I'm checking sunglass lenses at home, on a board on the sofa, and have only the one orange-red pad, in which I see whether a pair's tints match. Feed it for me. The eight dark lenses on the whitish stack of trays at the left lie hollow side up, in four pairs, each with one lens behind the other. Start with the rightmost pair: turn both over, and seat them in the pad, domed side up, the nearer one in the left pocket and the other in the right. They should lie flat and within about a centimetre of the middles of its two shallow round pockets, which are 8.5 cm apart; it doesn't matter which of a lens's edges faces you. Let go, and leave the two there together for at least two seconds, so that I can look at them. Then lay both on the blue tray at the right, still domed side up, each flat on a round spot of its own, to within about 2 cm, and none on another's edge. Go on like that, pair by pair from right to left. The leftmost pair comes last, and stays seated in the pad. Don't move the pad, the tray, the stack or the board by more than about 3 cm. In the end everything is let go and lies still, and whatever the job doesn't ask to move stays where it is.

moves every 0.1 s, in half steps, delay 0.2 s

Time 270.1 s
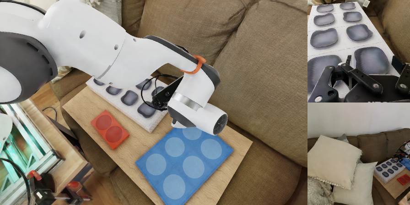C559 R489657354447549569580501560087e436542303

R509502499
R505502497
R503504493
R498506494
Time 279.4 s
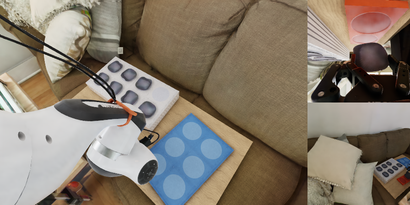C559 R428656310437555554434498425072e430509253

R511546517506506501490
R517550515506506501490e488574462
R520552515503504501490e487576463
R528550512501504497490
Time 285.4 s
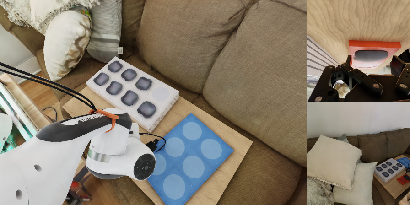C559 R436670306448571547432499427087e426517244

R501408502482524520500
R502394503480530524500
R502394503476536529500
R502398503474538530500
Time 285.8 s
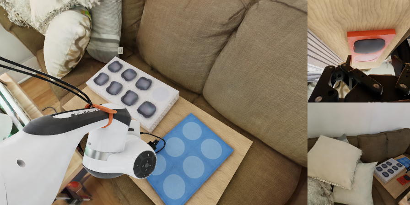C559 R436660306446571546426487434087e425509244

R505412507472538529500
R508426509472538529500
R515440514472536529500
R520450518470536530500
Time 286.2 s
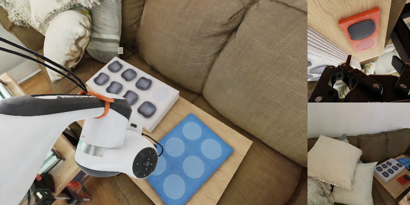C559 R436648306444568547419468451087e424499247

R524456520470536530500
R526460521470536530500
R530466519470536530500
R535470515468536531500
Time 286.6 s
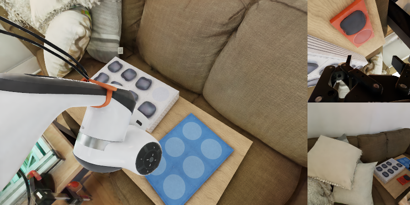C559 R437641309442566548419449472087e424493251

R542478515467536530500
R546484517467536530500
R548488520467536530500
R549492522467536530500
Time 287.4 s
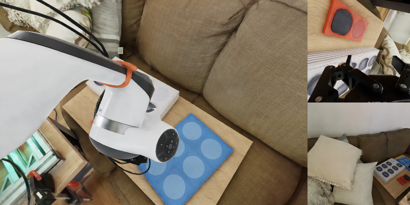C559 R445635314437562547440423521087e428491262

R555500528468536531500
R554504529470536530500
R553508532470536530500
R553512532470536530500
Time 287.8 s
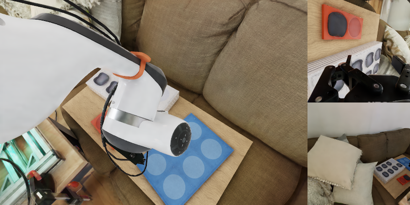C559 R450633317436561547455421541087e430491266

R553518532468536531500
R553522532467536533500
R551524533467536533500
R551528533468534531500
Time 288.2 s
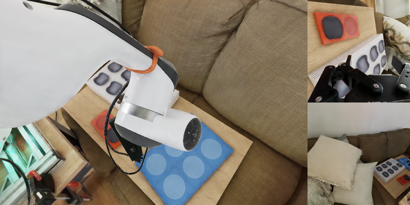C559 R455632320434559548476424560087e432494271

R550528531468534531500
R552530530468534531500
R553530532467534533500
R553530532467534533500
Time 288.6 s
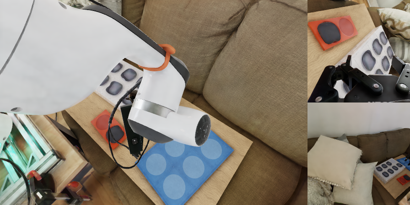C559 R460634323433556548501435576087e435499276

R553530534467534533500
R551530533468534531500
R551532533468534531500
R550534531465532531500e516574548
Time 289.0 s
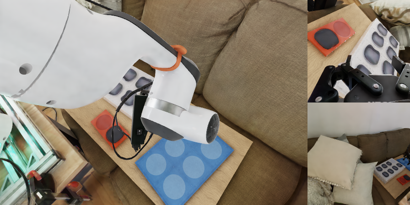C559 R464636326431554549520449584087e437505280

R548540530465532531500e514580546
R545546530465530531500
R540552531467530530500
R538556527470528528500
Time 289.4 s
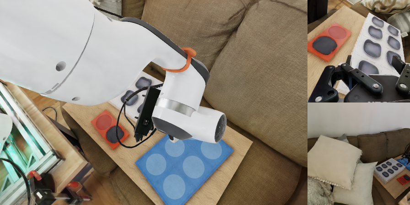C559 R469639328430551550541473587087e439513284

R533552523476522521500
R528548520481518518500
R527542518486516515500
R525538519486514512500
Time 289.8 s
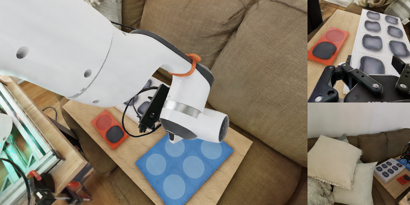C559 R471645330429550550552489585087e439521286

R524534517490512510500
R520534518491510508500
R520532518491510508500
R517528518493508505500
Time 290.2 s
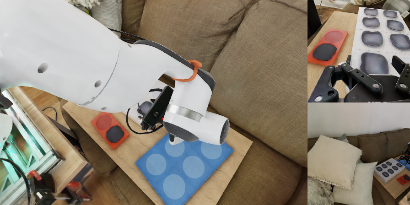C559 R472648330429549551556496583087e439526287

R517524518495506503500
R517520518
R517516518
R514514517
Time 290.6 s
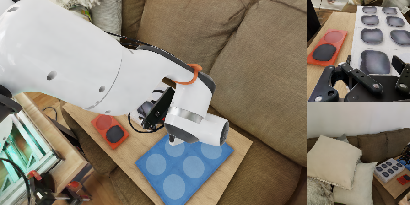C559 R472650330429549551558500582087e439529287

R513514515
R513512515
R512512514
R510510510
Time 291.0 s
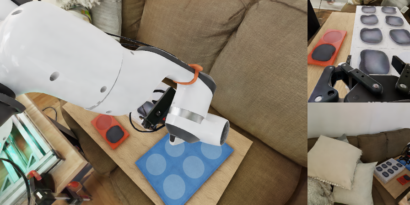C559 R473651331429548551559500581087e439531288

R508504504
R504500499
R502498496
R502496496
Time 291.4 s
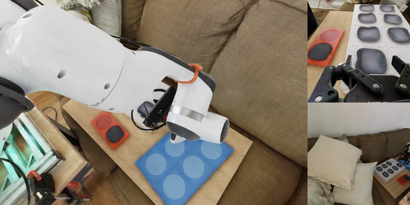C559 R474652333429549551559500581087e439532290

hold
hold
hold
hold
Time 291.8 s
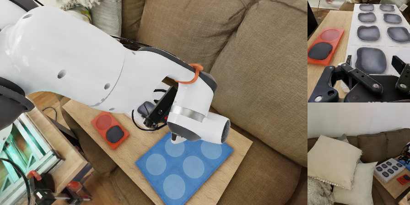C559 R474652332429549551559501581087e439534290

R497510502
R496522505
R496534505
R499544506
R502536506
R503526505
R505512507
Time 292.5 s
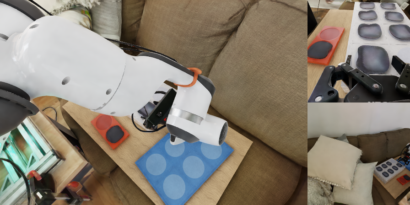C559 R473657332429549551559501581087e438537289

R507504507
R507502507
R505502507
R502504506
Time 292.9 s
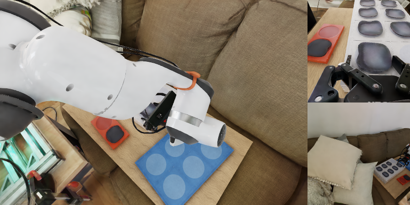C559 R474657332429549552559500581087e438539290

R498504504
R498504501
hold
R499500498499500498479
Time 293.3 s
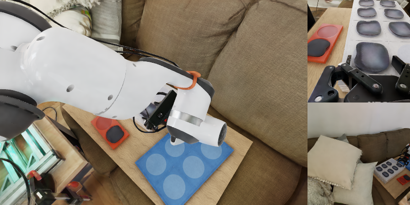C559 R474658333430548552559500580087e438539290

R499498498499500498479
R499498498499500498475
R499500498499500498485
R499492498499500498460
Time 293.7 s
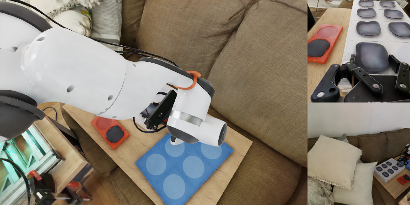C559 R474657333429548552559500580074e437540290

R499486498499500498460
R496468498502496496460
R493450497507494493490
R483434497515488487490
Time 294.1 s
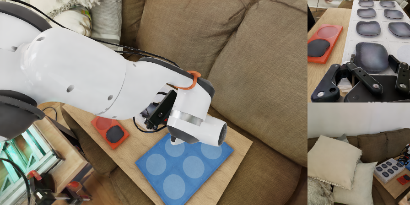C559 R474657333429548552559500580074e438538290

R475424495522482480490
R466422492531478474490
R456424489536476471490
R447430486539474468490
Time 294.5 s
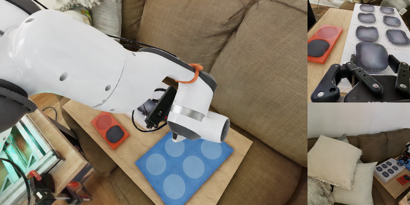C559 R474650334430549552554488584074e439531289

R441436485539472468490
R435446484541472467490
R432454486541470467490
R429462485540470466490e487404477
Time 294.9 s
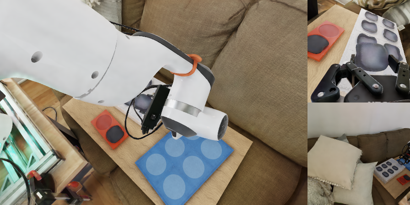C559 R469642334430548553538462584074e439518286

R429466485540470466490
R429468485538470464490
R430466487538472464490
R430466487538472464490
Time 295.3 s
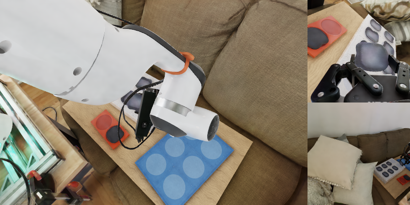C559 R462640334431548553519440578074e438511283

R429464485538472464490
R431466484538470464490
R430466483538470464490
R430468483537470462490
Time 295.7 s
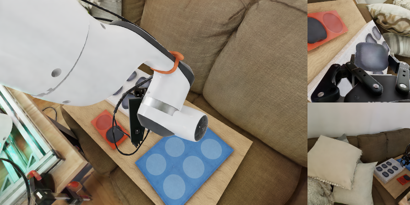C559 R456638333431548554501426567074e437505280

R428472484537470462490
R427476485537470462490
R424478484537470462490
R424482484537470462490
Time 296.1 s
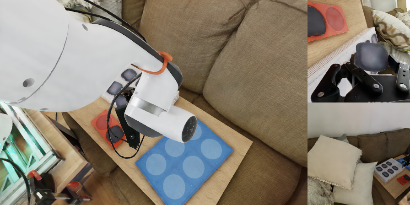C559 R448636333432549555478415548074e435500275

R423484483536470461490
R423484483536470461490
R423484483536468461490
R423484483536468461490e475452471
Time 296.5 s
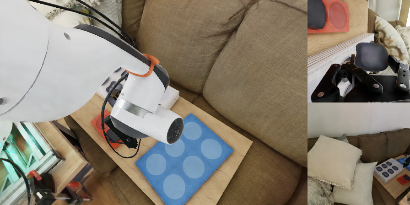C559 R441636333433549556461413530074e434498271

R423484483536468461490
R423484483536468461490
R423484483536468461490
R425488483536468461490
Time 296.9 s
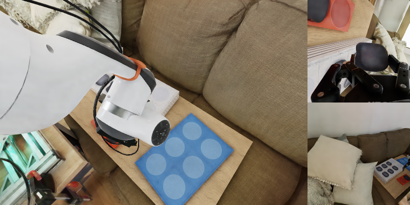C559 R433637332434550556444418507074e432496267

R429492481538470460490
R434498482538470460490
R438504484538470460490
R440510487536468461490
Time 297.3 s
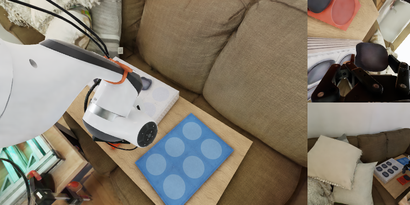C559 R426638331435551556431430484074e430496262

R444516492538468460490
R446520496539470461490
R448524499539470461490
R456530499539470461490
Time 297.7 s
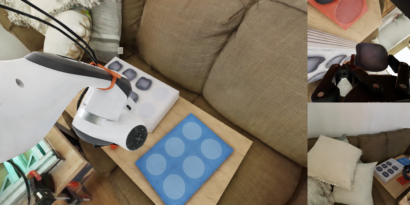C559 R420641329436553556423450460074e429499256

R461536500541470460490
R471538500538472464490
R477538501535474466490
R485534503531478471490
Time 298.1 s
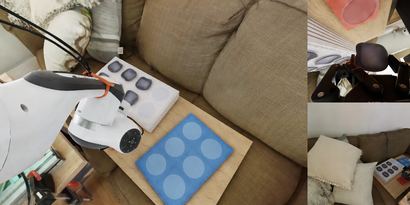C559 R416647329437554556424471442074e428504252

R489524502521484478490
R492520503519488482490
R491516501516488481490
R492516498516488481490
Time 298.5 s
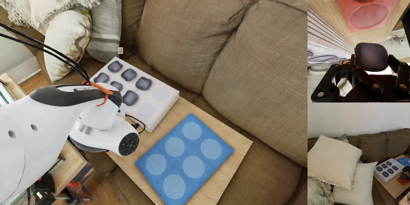C559 R416652329438553557426483435074e428509249

R490516500518488483490
R490516500518488483490
R490514500516488484490
R489510498513490487490
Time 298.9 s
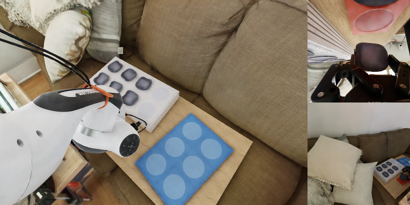C559 R416654329438554557428491431074e428512248

R489506498509492489490e485518471
R489502498509494492490e484512472
R488498501507498493490
R489496502507500495490
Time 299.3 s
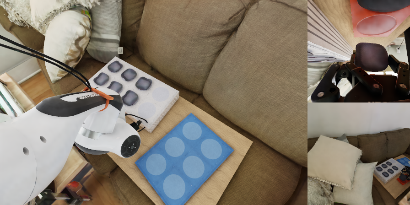C559 R416656329438554557430496428074e428515247

R489494502504498495490
R491494504
R491492504
R491492501
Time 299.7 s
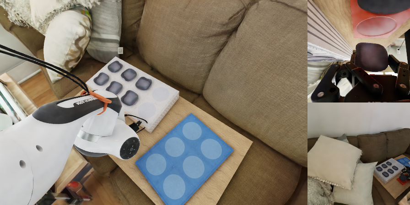C559 R416657329439554558430498428074e426516245

R493494497
R497496495
R498496494
R500496493
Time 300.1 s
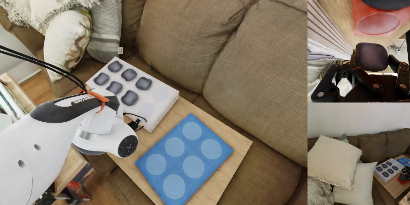C559 R415656330439554558430499428074e426516244

R500496493
R501498494
R499498496
hold
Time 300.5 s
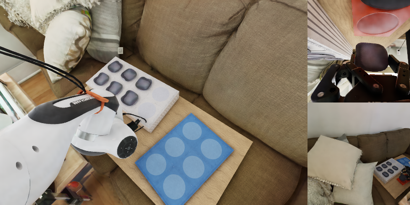C559 R415656329439554558430500428074e426516244

hold
hold
hold
hold
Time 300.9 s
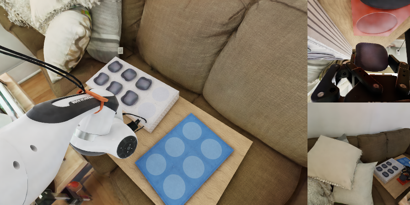C559 R415656329439554558431500428074e426515244

R500508500
R499512498
R499524498
R499534498
R500544500e499546496
R501552502e498558494
R505556504
R508556504498504501490
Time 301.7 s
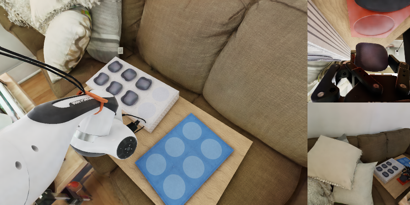C559 R414658328438555556432500426074e426517244

R514554500496506498490
R518552495495506496490
R520550491491504494490
R524556486489504491490
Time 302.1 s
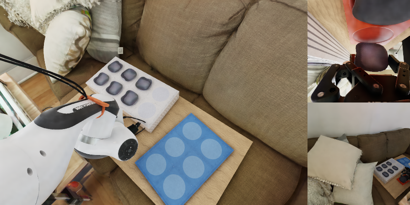C559 R414662327439556557432500427074e426520244

R528564481485504489490e505530507
R531568479483504485490
R528566481484504487490
R524564486484506487490
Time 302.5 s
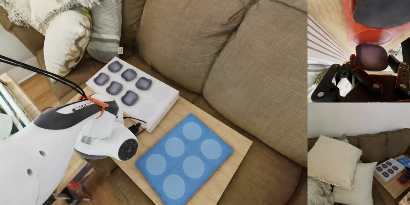C559 R416664325441559555432500426074e426520244

R518560490485504489490
R514558493485504489490
R511550498486502490490
R507546500487502492490
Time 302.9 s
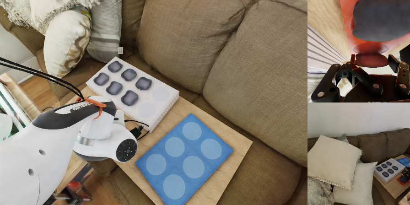C559 R419668323445565552431500427073e427520245

R507542500487502492490
R506538501490504492490
R502532503491504494490
R499526503493504497490
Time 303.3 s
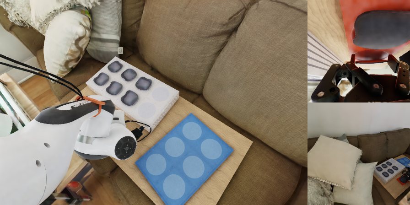C559 R420671322448570549432500427073e428520247

R499526503493504497490
R499526503494502499490
R499526503496502498490
R499526503
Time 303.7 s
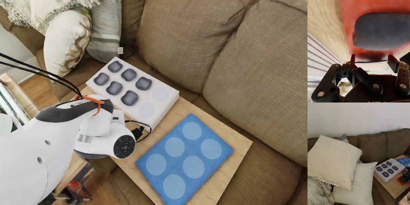C559 R420671322448570549431500427073e428520247

R499526503
R500514500496502498515
R499504498496502498515
R499496498496502498515
R499488498494502499510
R498480497493502497500
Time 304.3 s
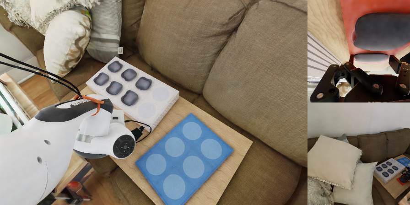C559 R420671322449571549431501427087e428519247

R498476497492502496500
R497470499485500489500
R497466499480498482500
R494468502472494473500
